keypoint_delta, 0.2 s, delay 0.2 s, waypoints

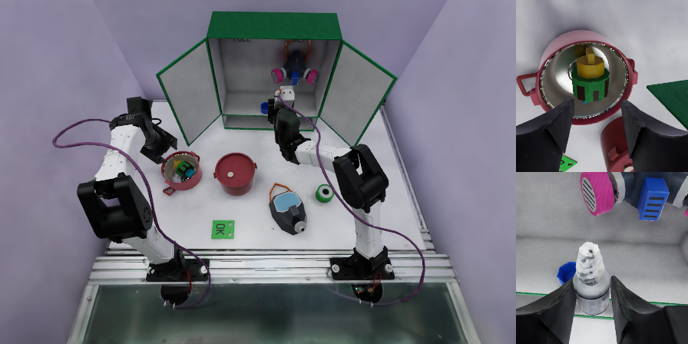R 73 655 663, -4 -1 100, 100 -2 4, 34. L -326 706 480, -13 92 38, 55 -25 79, 52. Camera 850, 0 87 49, 100 0 0

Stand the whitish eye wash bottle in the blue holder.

R471503529534501501466502498 L501500501496503494501499501
